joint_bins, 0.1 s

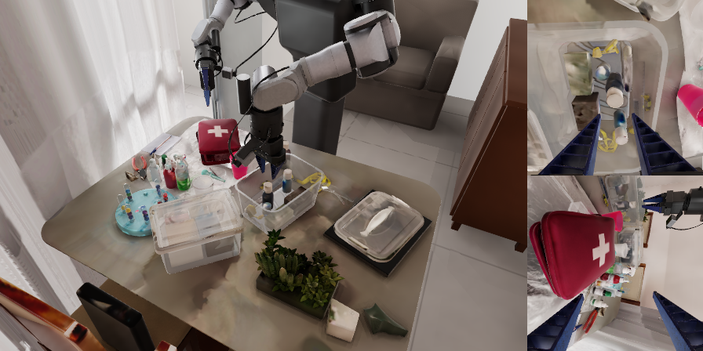R joints 18 -81 13 -109 10 -36 -122, 323 -244 179, 47 79 -38, 20 33 92, 90. L joints 83 162 82 -80 106 68 46, 428 207 139, 0 0 -100, 5 -100 0, 41. Camera 990 809 818, -52 -57 -64, -74 67 1

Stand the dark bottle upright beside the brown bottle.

128 128 128 128 128 128 128 223 134 133 126 133 126 123 129 102
